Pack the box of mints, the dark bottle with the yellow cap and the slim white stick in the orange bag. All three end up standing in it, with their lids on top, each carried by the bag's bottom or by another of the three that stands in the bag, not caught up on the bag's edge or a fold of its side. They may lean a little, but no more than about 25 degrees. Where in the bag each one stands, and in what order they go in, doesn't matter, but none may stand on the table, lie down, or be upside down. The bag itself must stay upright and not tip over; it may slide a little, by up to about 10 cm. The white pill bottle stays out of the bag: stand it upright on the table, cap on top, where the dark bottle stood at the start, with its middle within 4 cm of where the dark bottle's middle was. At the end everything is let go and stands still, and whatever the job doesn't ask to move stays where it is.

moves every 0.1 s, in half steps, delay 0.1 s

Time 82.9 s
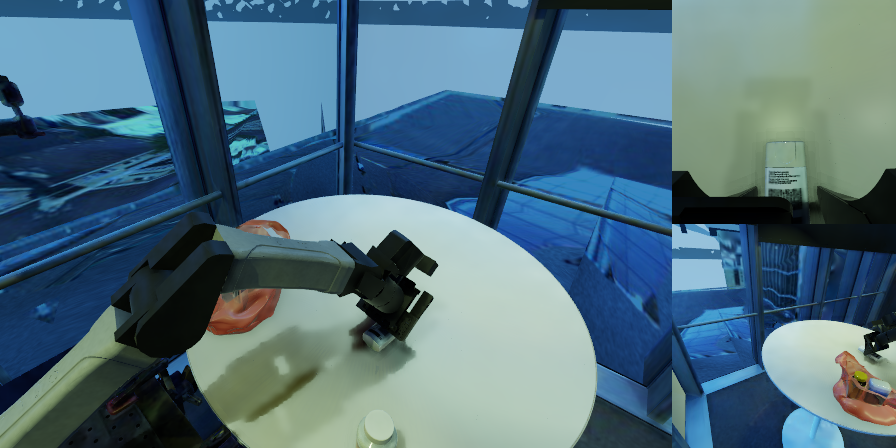C532 R534635367547577544568501427067

R500498500500500500460
R500498500500500500460
R500498500500500500461
R500498500500500500461
R500498500500500500461
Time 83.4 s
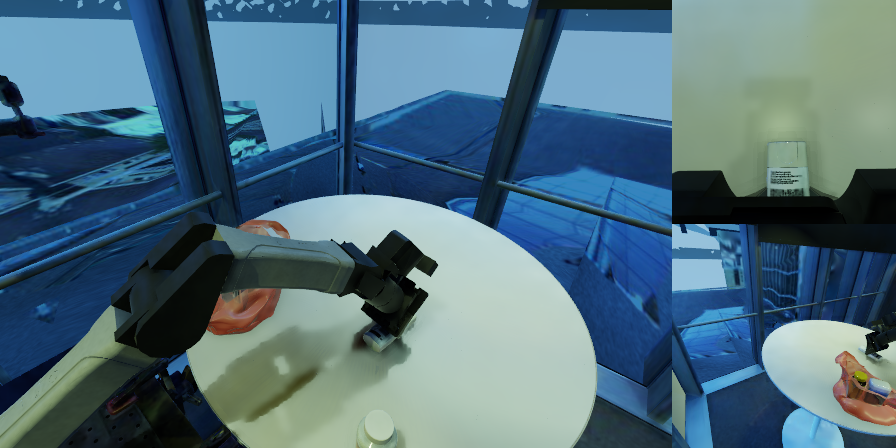C532 R534635367547577544568500427040

R501468502503500496490
R504440503503498494490
R498424501505498493490
R496408500506498490490
R478400489508496489490
R459390479508492489490
R448396471509490486490
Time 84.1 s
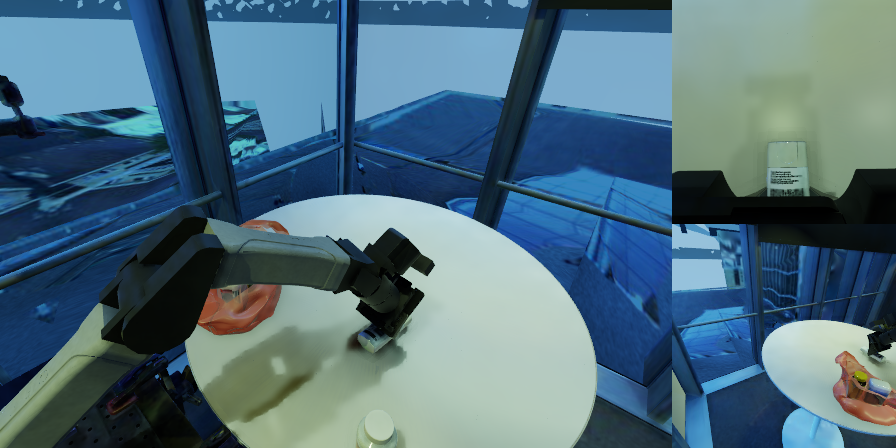C532 R529632363544579542568501427040

R445404468509488484490
R440420464509486486490
R435438462506486490490
R434446461507486492490
R436450461507486492490
